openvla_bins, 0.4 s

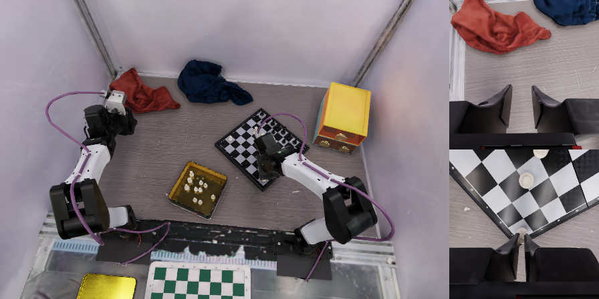R 152 100 1028, -7 14 99, 99 -13 8, 10. L -352 -110 1016, 19 -55 81, 98 17 -12, 32. Camera 991, 1 -49 -87

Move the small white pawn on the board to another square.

128 128 128 128 128 128 0 125 128 128 128 128 128 94
